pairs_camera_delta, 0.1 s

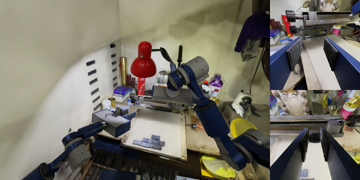R 177 60 642, 21 29 93, 96 11 -25, 20. L -26 120 659, 61 -13 78, 79 26 -56, 40. Base. Camera 608, 0 -91 -41

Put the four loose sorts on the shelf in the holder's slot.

R: position x=+1 y=+0 z=+7 rotation rx=-0.6 ry=-0.2 rz=+0.0 grip=-2 | L: rotation rx=+0.1 ry=+0.0 rz=+0.0 grip=-1 | base forward=+0 left=+0 turn_left=+0.0
